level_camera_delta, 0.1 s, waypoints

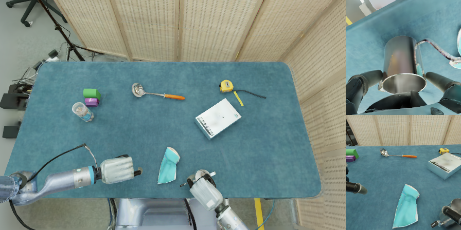R 127 797 19, 14 89 43, -91 -5 40, 61, tips -7 89 120, -25 144 138, -26 77 91, -40 74 78, -56 68 70. L -171 748 61, -1 100 9, 100 1 6, 88, tips -1 74 131, 12 156 140, 25 76 97, 36 77 77, 51 74 68. Camera 869, 1 93 36, 100 -1 0

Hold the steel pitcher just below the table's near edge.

R499500500500500500534t500499501i500501500 L500500500500500500507t500500500i500500500
